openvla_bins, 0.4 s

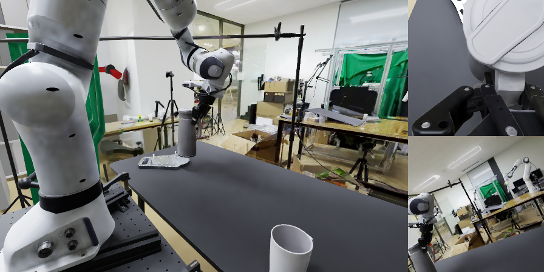R -40 -69 942, -41 79 45, 49 -22 84, 25. Camera 456, 0 -96 -27

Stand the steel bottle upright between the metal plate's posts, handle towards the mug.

86 123 147 127 166 139 2
